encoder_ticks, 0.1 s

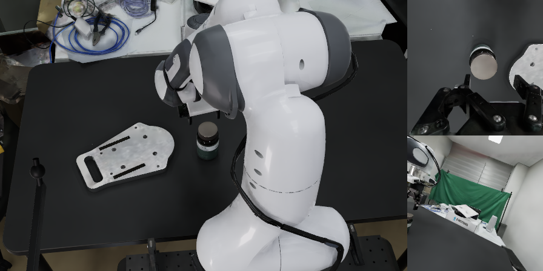R joints 2 10 7 -140 -3 152 1, 486 72 163, 2 -1 -100, -18 98 -2, 74. Camera -329 148 1179, 60 -6 -80, -9 -100 0
2065,2160,2127,452,2009,3773,2055,74

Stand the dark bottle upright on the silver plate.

2048,2143,2127,440,2043,3760,2031,88
